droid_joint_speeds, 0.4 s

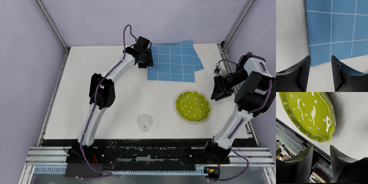R joints -26 123 98 -88 -29 -39, 293 -378 85, -10 59 -80, 9 -80 -60, 36. L joints -30 145 135 -42 1 -32, 522 -23 85, 53 -34 -78, -7 -93 35, 40. Camera -113 14 860, 50 3 -87, 1 -100 -3

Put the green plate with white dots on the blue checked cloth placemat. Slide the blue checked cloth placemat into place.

[0.02, 0.02, -0.34, 0.39, -0.02, 0.04, 0.60, -0.01, 0.12, -0.03, 0.01, -0.01, 0.00, 0.55]
